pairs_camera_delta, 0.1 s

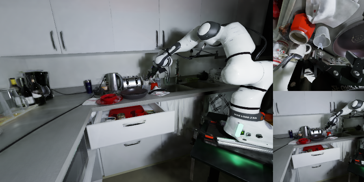R 154 -144 1212, -34 74 58, -60 31 -74, 89. Camera 338, -7 -97 -24

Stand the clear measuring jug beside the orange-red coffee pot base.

done
